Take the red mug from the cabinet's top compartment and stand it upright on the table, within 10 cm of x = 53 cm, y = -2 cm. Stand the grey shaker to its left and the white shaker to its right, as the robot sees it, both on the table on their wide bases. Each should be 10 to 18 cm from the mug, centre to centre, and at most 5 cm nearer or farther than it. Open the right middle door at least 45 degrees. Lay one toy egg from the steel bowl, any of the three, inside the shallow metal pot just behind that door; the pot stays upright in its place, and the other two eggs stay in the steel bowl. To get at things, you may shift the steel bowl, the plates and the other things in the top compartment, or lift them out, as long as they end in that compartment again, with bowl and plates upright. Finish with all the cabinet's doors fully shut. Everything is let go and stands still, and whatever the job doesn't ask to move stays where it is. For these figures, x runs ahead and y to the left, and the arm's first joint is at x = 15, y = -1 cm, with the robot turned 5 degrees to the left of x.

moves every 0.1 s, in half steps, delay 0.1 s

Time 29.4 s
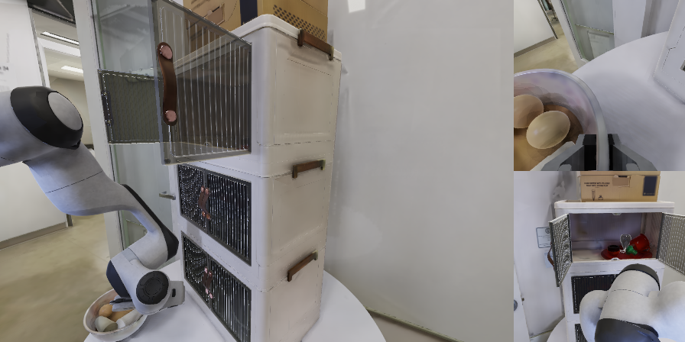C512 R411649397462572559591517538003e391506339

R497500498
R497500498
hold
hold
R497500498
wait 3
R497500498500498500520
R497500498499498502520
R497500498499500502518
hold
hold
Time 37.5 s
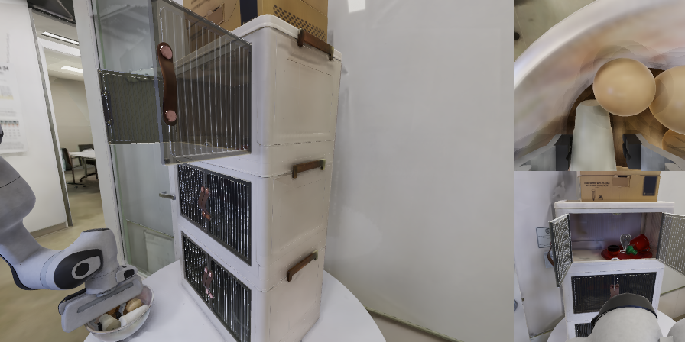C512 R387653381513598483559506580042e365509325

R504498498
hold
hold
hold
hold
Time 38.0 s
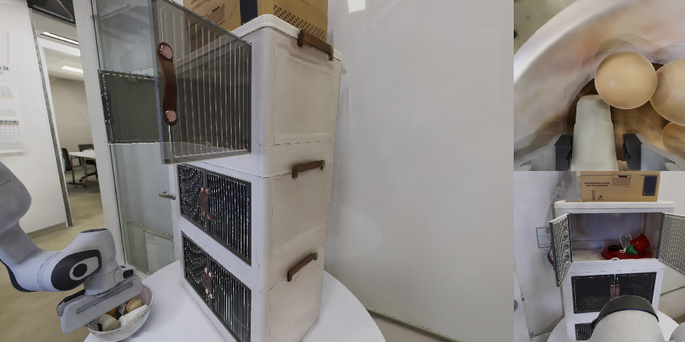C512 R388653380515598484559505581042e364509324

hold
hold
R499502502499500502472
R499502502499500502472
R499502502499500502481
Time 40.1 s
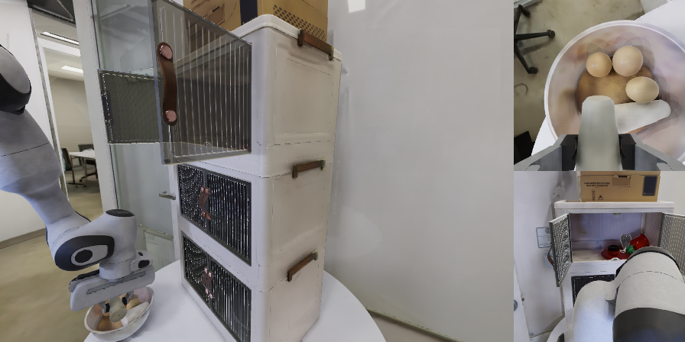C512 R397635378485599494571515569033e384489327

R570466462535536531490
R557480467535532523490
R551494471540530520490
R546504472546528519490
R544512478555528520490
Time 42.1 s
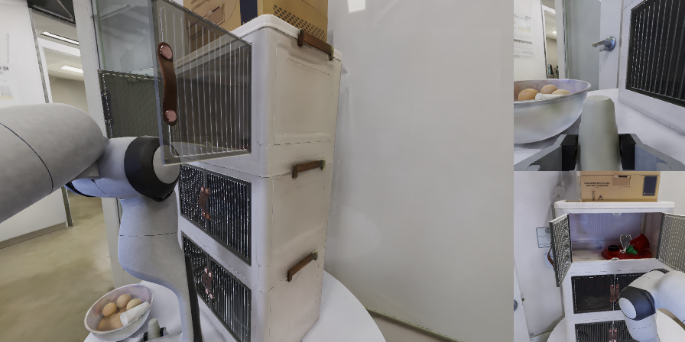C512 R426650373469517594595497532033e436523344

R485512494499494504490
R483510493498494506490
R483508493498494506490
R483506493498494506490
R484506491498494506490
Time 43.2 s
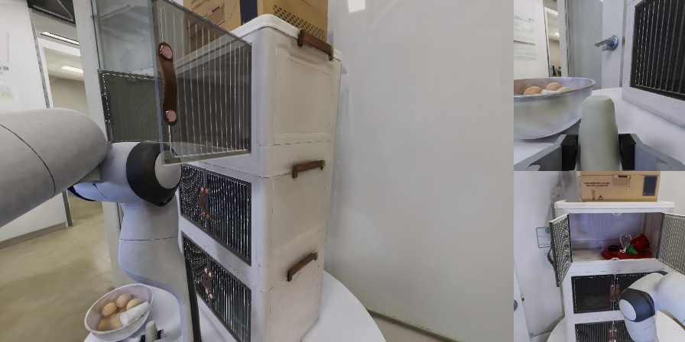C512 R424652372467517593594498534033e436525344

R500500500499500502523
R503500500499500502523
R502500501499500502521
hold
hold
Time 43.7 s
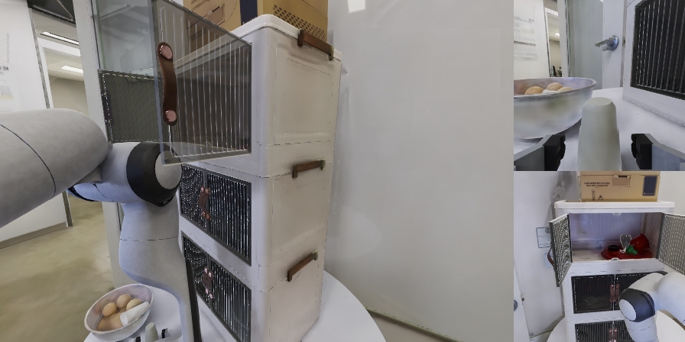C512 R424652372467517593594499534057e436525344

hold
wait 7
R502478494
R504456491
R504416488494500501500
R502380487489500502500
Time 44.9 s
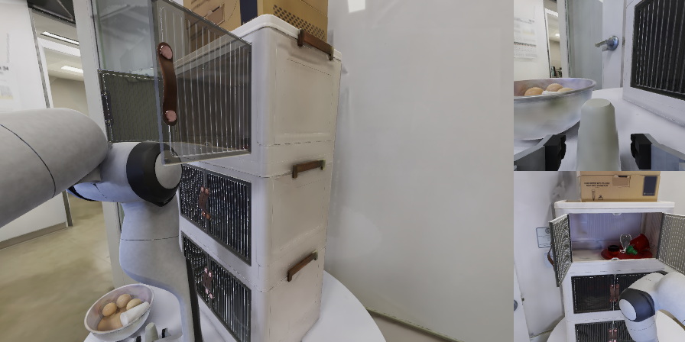C512 R424651372466517593594500534056e436522343

R486374505464498505500
R469382522440496510500
R454396536425496514500
R439404539419496515500
R435420531418500517500
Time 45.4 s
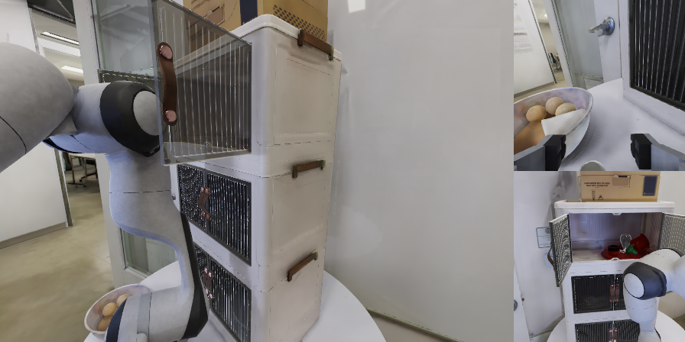C512 R424638377464540584593516533056e432499338

R437438521417506515500
R448458514419512512500
R456474512420516511500
R464486508427520508493
R468494503431522506493
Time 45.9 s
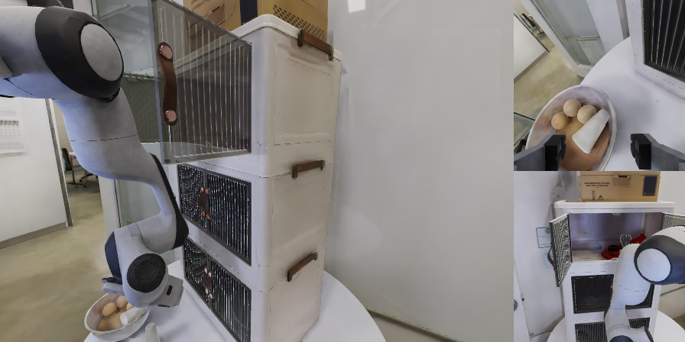C512 R416627383461575554592538513053e420480329

R470500500439522502500
R471502496446522500500
R472504497454520496500
R476508495458520494500
R476512495462518492496
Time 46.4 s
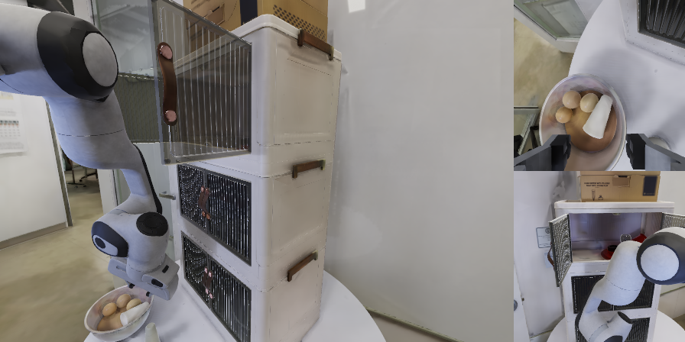C512 R412626385466590527591538486047e417480329

R478514493463518490500
R474514491462516484500
R472514487463516480500
R465514487461514476500
R459512488457514474500
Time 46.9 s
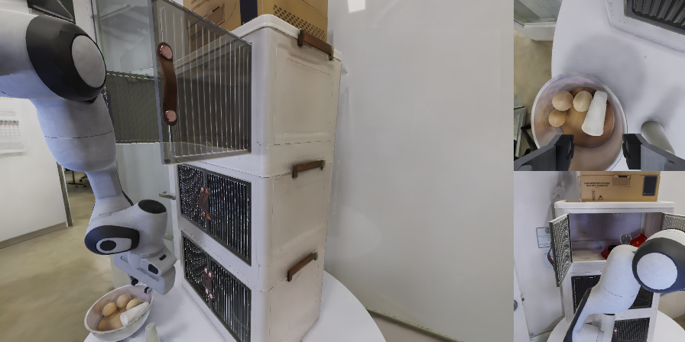C512 R410626387476597508591526468041e410481329

R459514495453516466500
R459516502451518459500
R462520507455516457500
R467524511460512456500e396566500
R481526506474508468500e432554505
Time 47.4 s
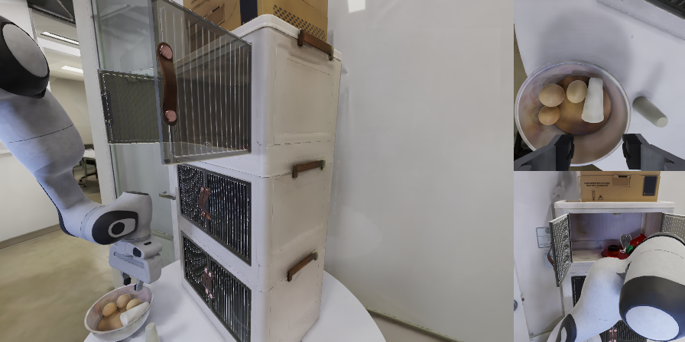C512 R403626388496598482590495456041e390484327

R492524501484504481500
R502518494492502491500
R506510489492502497500
R501502486492502497500
R495500486493502500500
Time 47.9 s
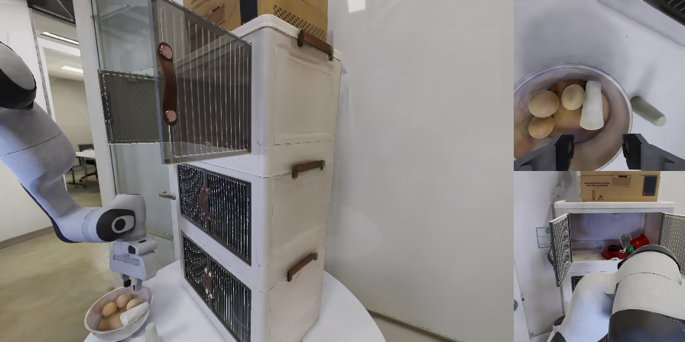C512 R402629390506597475588483455041e383490328

R493500490
R493500492
R495500494
R497500498
R500502497
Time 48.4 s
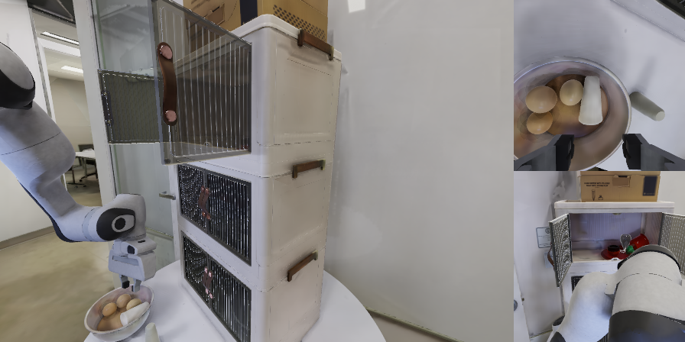C512 R401629389506596473587482455041e383490327

hold
hold
hold
hold
hold
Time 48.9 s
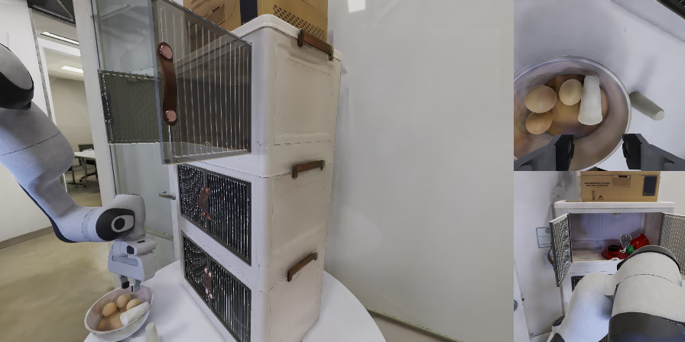C512 R401629388507596473587481455041e382491328

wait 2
R498520499498504506500
R500540497495508514500
R499566494492514521506
R500582497490516527506
R500568503492512524500
R498558509495508521500
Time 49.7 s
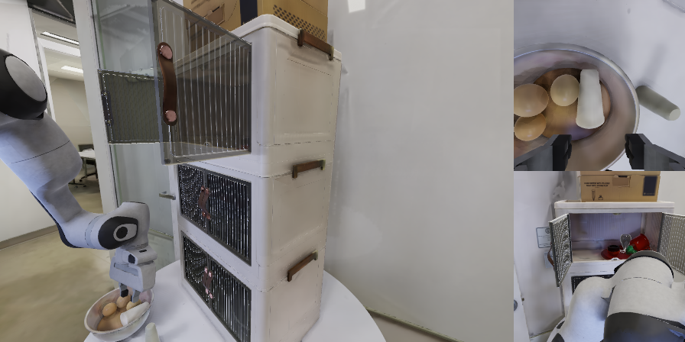C512 R402637386500595469585484450046e384494331

R493546510497504518500
R484540508498502516500
R481540506499500514500
R484530505501500513500
R486528505503500512500
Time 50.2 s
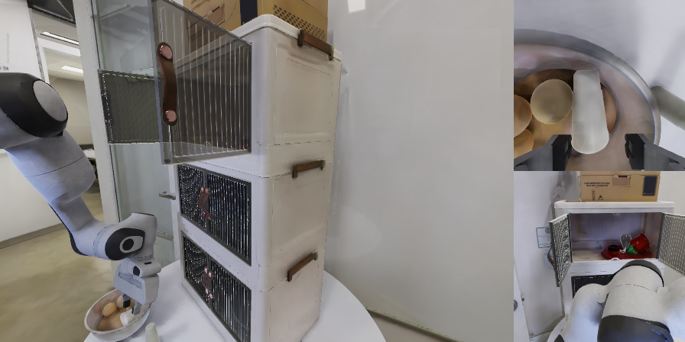C512 R402645385494594466584486447046e387501335

R490526507505500514500
R491520508505498514500
R493520510508498513500
R494520511509498514500
R494518511509500514500
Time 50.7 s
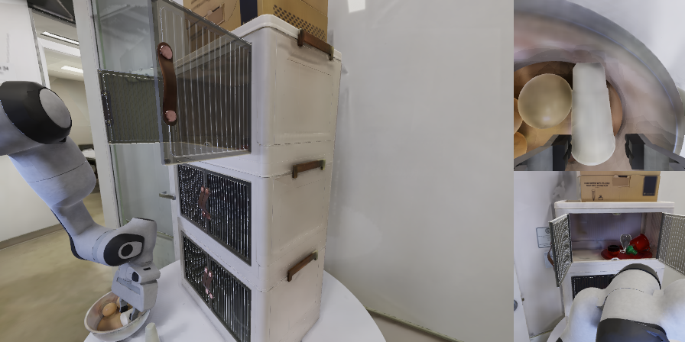C512 R400648383492593465584488447046e388503336

R493520510509500514500
R494520508511500516500
R494518508509498514500
R496514509509498512500
R497508510507500510500
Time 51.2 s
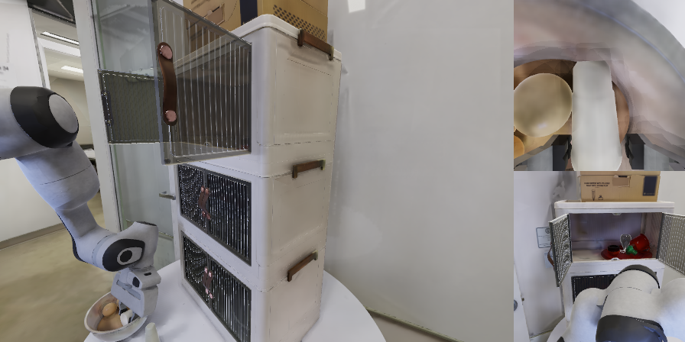C512 R400651383488594467585492447046e389505338

R496504512507500508500
R496504512507500508500
R495502514507500508500
R496502509505500506500
R498502509504500505500
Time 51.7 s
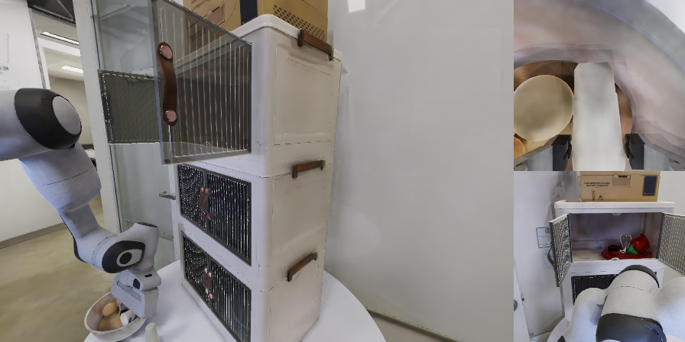C512 R400652383486594469585495447046e390505338

R499500504
hold
hold
hold
hold
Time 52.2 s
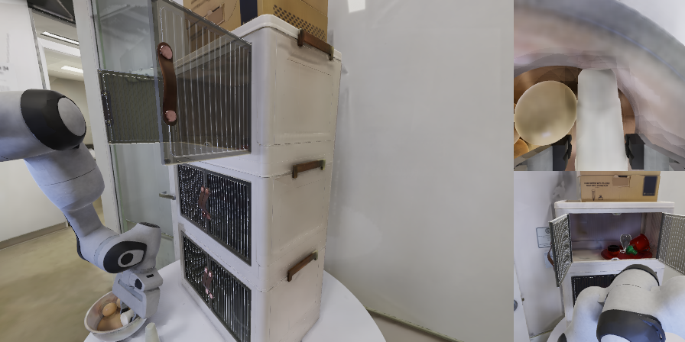C512 R400652384484594470585498447046e392505339

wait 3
R500498500500500500468
R500498500500500500468
R500498500500500500475
R500498500500500500475
R500498500500500500475
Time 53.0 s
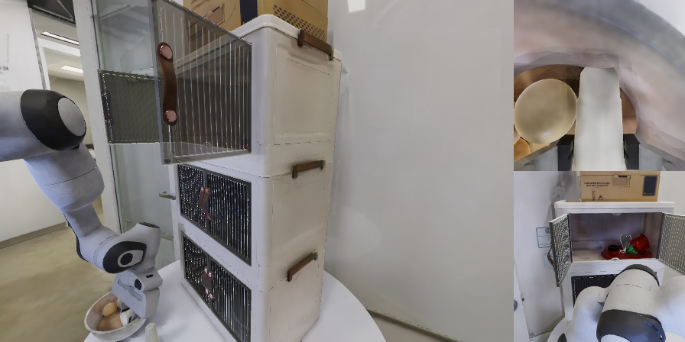C512 R399652384484594470585498447039e392504338

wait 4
R501478498
R501456498
R504420495497496500490
R505386486496492502490
R518386459486470509490
R530398435478450516490
R543424418473436523490
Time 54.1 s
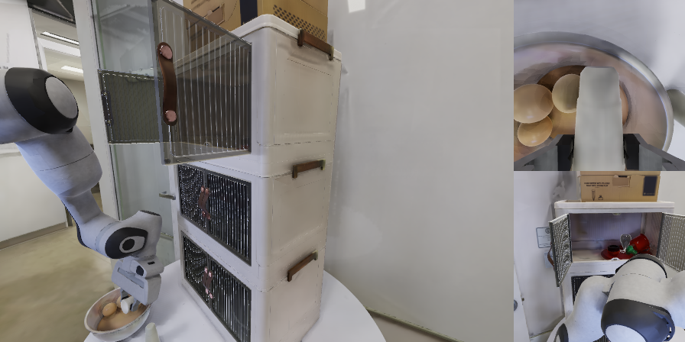C512 R400640385483593469588500453039e392497336

R554446410469430525490
R558462411470426527490
R560468415469426529490
R561468421469426529490
R559464424467426531490e544482500
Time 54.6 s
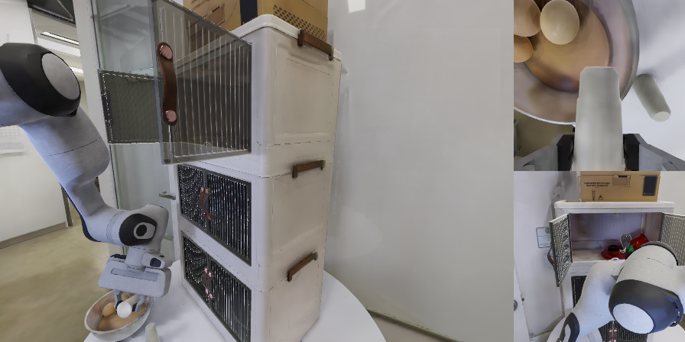C512 R408632372487584447599512496039e397491334

R559462427468428533490e544482500
R557462430468428533490
R560462432468430536490
R561464433468430536490
R564466433467430538490
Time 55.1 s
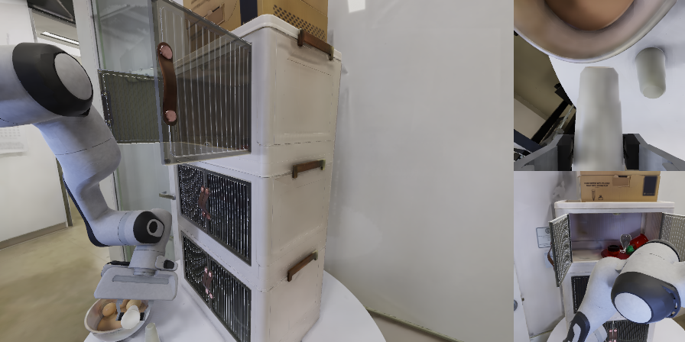C512 R418628361500571429586536536039e402490335

R567466433464430538490
R571468433464432538490
R573470435463434540490
R576472437462436542490
R580474439459438542490
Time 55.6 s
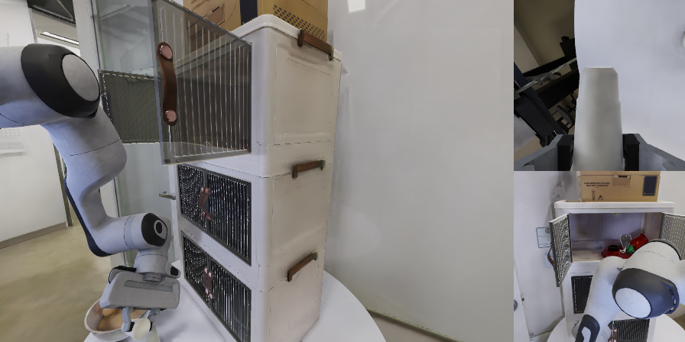C512 R430625351517557420551564557039e405490335

R582476443458440544490
R584480447456440542490e545498503
R583486452455442544490e545504506
R583490455452444544490
R582496459451446543490
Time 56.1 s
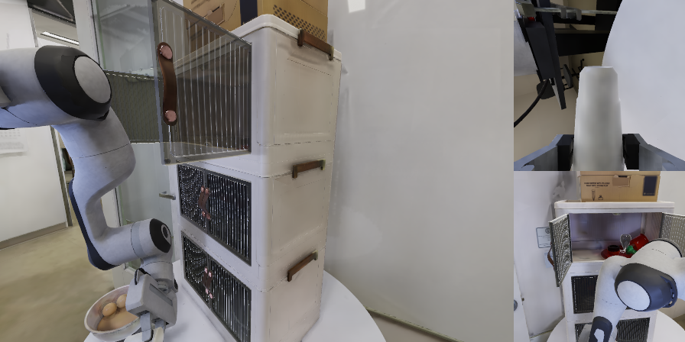C512 R443622342533544417507587549039e410491336

R585502463449444542490
R581510468448444541490
R576514471446444540490
R571520475447444538490
R570522479445444537490
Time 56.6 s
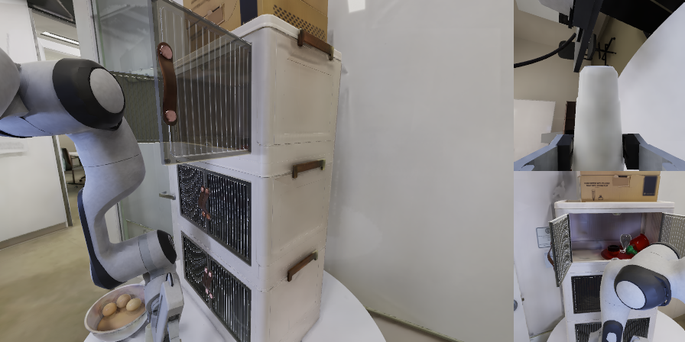C512 R457623337550532420468593517039e414495338

R567526483445442537490
R565528486445442537490
R563532489445442537490
R560536492447444538490
R556540494447444538490
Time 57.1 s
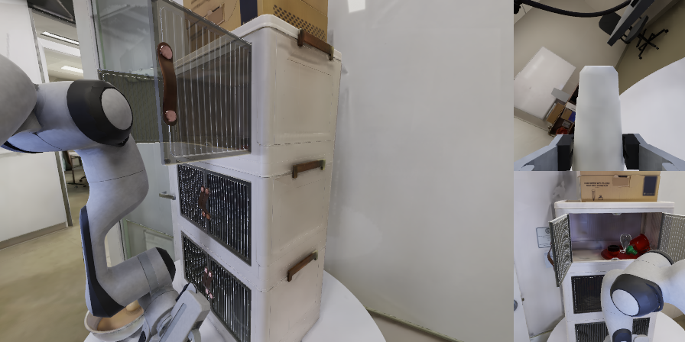C512 R468628334570521432447580471039e415501341

R555542496448444536490
R554544498448444536490
R553544499449444535490e524526508
R549542501452448532490
R546540502456452530490
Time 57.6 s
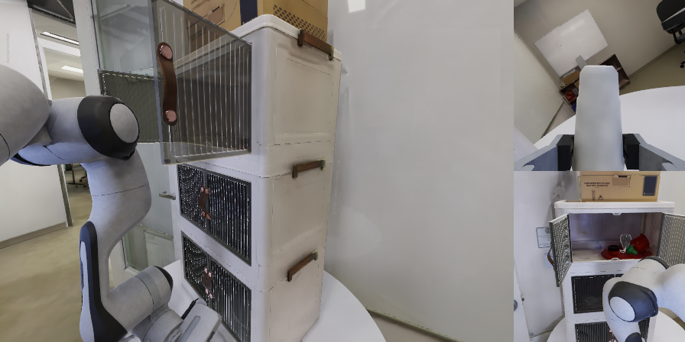C512 R476636334586521452449550430039e416507343

R540538502460456528490
R539536504461458526490
R536534505465458524490
R534534505465460524490
R531536505466462522490
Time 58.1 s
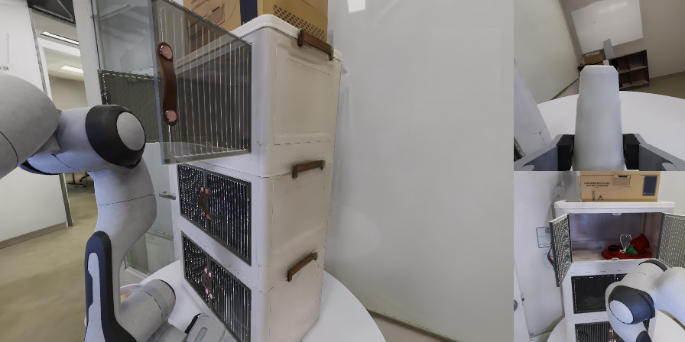C512 R482642335592526470464521409039e419511344

R529536504469464522490
R526546505474470518490
R525554503479474515490
R519558504486482509490
R517558507494488505490
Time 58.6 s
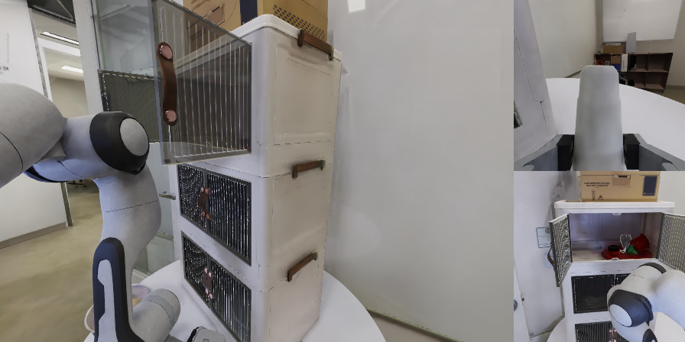C512 R485649335593533481480501402039e420515345

R514552511498492503490
R513544512500492503490
R512536511500494503490
R512530511500494503490
R512522511
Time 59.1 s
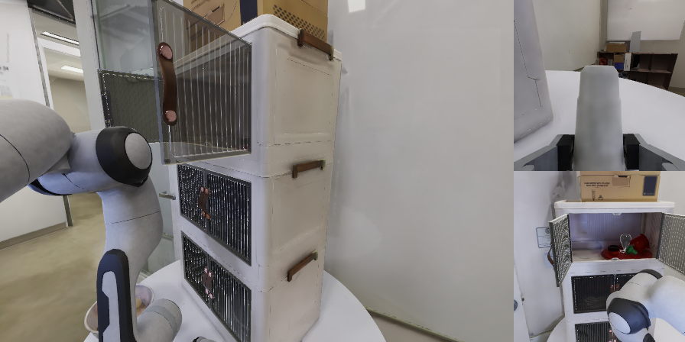C512 R486655335593533483482498402039e420521346

R509518512
R509516512
R510514510
R508514509
R508514509
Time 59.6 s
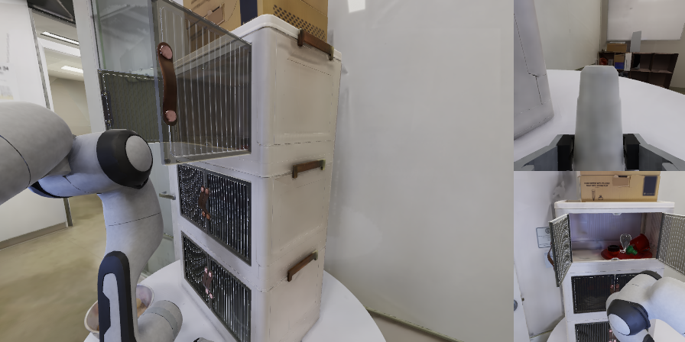C512 R486656335593533483483498401039e420522346

R508514506
R506510505
R503506502
hold
hold
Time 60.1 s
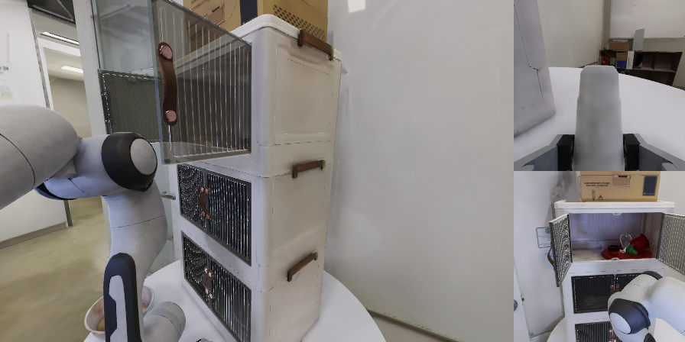C512 R488658336593534484484498401039e422523346

R497498500501500498517
R497498500501500498517
R497498500501500498517
hold
hold
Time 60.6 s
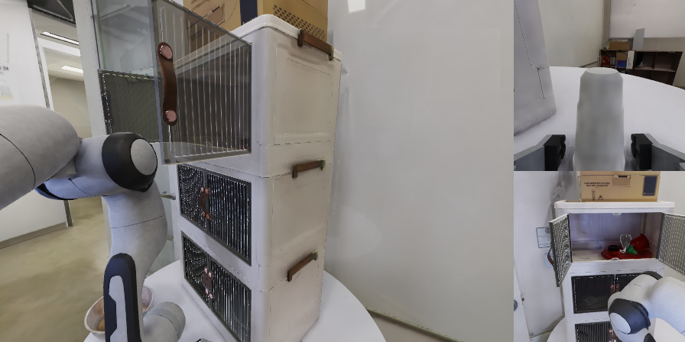C512 R487658336593535485484498401056e423523346

hold
hold
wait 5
R496478499
R492460501
R486430502
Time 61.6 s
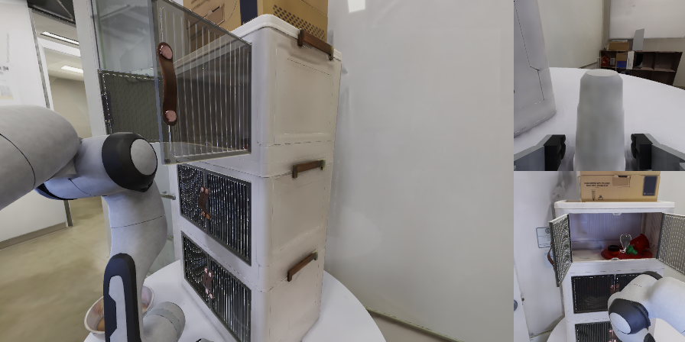C512 R488658336593534485484498401056e422522346

R480404500
R466374505500494500500
R457356508499488502500
R443340520497474500500
R434330529496464499500
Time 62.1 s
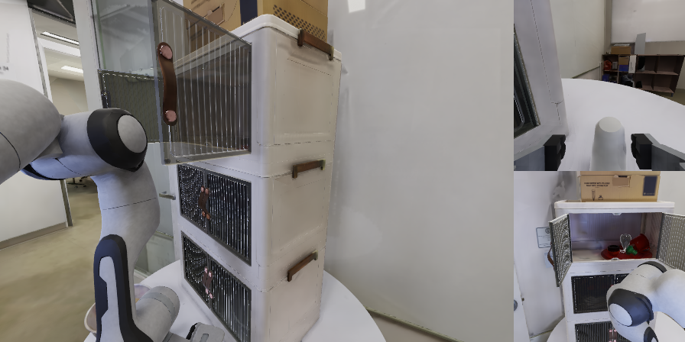C512 R485644340594532489488501401056e418510343

R428324534494458498500
R427322535492456497500
R430322538491456498500
R433324540491456498500
R441328543491458498500
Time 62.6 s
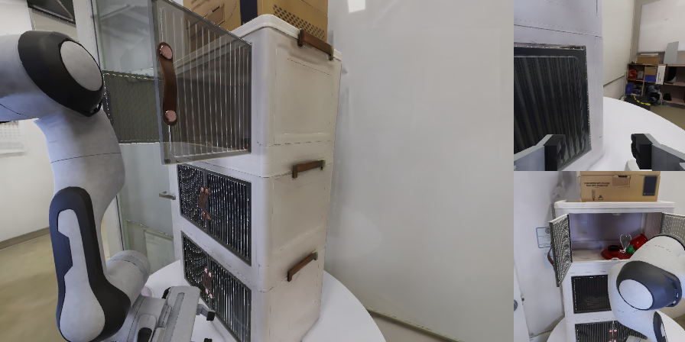C512 R474616350595527513514501401056e408485332

R446330547492460497500
R449334552494460495506
R450338558496460495506
R448342561499454492506
R447346562504448488500
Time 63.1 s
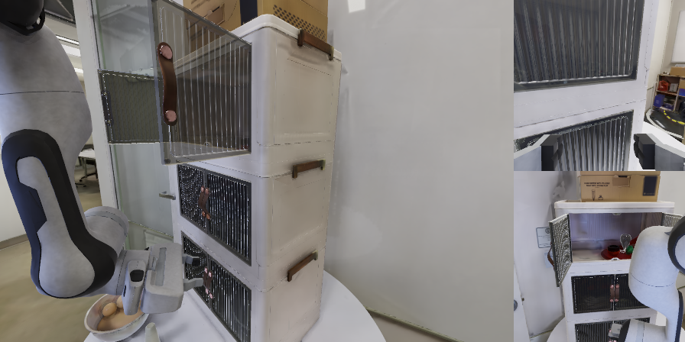C512 R464588365590523538539500408061e409463310

R444354558506444485500
R444362556509442484500
R448382544509448484500
R455398534507454483500
R471434513504470488500
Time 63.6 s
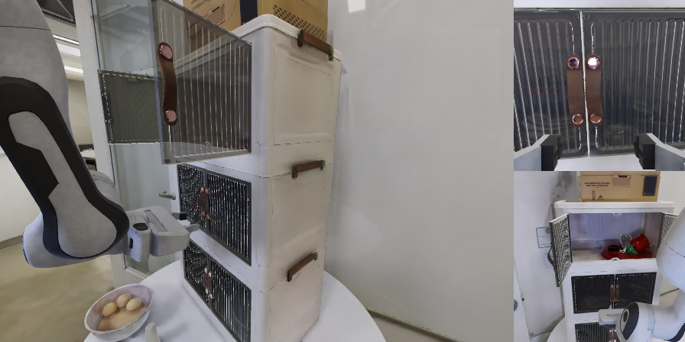C512 R454564380573512568568503427061e416453290

R484462495499484492500
R495484484495492494500
R499494482494496495500
R500494483494496495500
R500494483494496495500
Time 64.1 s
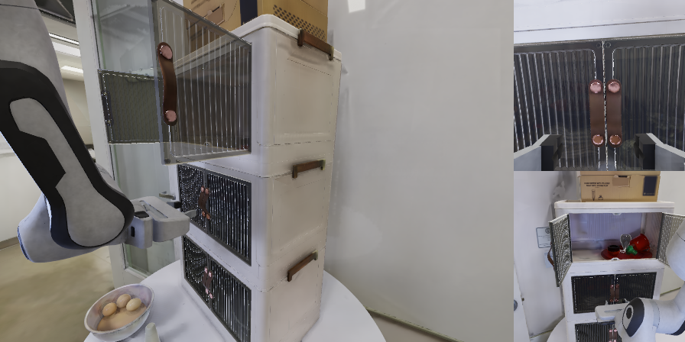C512 R451558383566508574574503433061e418451284

R502492484495498496500
R502492487
R502492491
R501496498
hold
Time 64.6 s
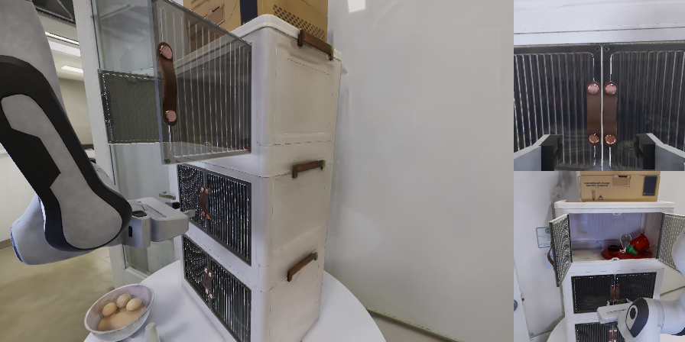C512 R451557381566508575575500434061e419451281

R502504504
R502506504
R502506504
R502504504
R501504506
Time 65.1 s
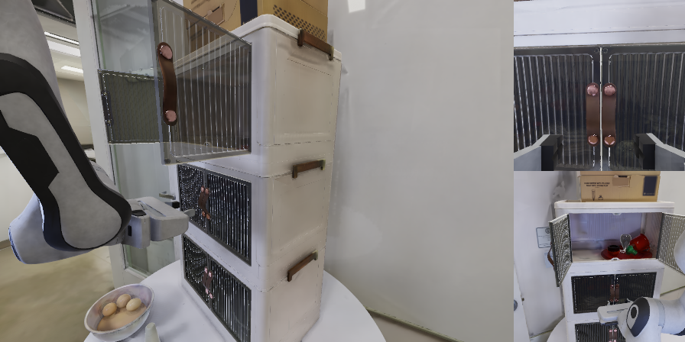C512 R451557380566508575575500434061e419451280

R501504506
R501502506
R501502506
R501502506
R499502504
R499502504
R499504504
R499504504
R499504504
R499504502
hold
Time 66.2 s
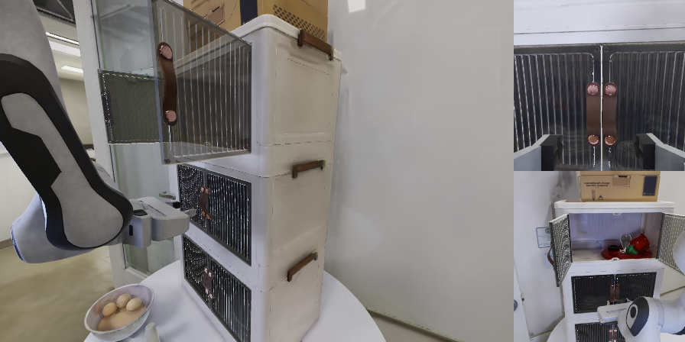C512 R452557381566508575575500434061e419451281

hold
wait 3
R515498513
R527498527
R538500543
R546504552
